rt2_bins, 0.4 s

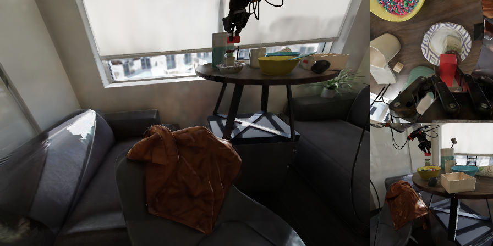R 758 -92 163, 24 -18 -95, 8 98 -17, 31. Camera 172 519 154, 78 -42 -47, -50 -86 -6

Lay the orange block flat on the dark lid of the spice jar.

0 128 130 118 130 128 128 255
